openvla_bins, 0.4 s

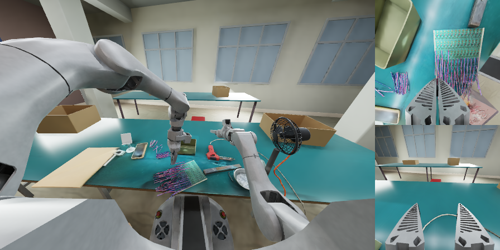R 260 51 877, 1 -3 100, 100 1 -1, 119. L -93 239 666, -14 91 40, 38 42 -83, 2. Base. Camera 572, 0 -89 -46

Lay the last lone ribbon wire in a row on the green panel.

128 128 128 128 128 128 253 145 139 119 125 119 134 0 128 128 128
